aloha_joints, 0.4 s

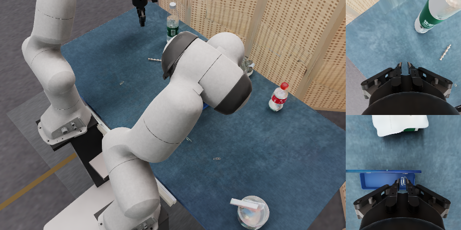R joints -16 33 38 -128 -46 151 10, 489 -20 28, 6 0 -100, 5 -100 0, 18. L joints 0 27 27 -115 -18 138 16, 543 508 100, -1 0 -100, -40 -91 1, 18. Camera -108 -572 1064, 35 45 -82, 78 -62 0
[-0.006, 0.477, 0.470, -2.008, -0.315, 2.407, 0.281, 0.21, -0.284, 0.573, 0.662, -2.239, -0.801, 2.640, 0.177, 0.21]

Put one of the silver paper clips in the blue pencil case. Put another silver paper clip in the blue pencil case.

[-0.003, 0.477, 0.469, -2.007, -0.315, 2.406, 0.282, 0.21, -0.293, 0.559, 0.674, -2.244, -0.785, 2.635, 0.166, 0.21]
